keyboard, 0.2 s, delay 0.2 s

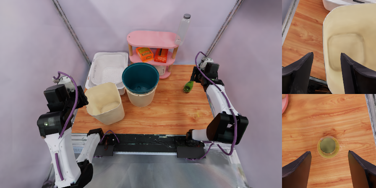R 392 639 513, 15 56 81, 98 0 -18, 59. L -335 529 285, -24 58 78, 95 -2 30, 44. Camera 859, -1 86 51, 100 2 0

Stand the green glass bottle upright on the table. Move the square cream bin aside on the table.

L> s1
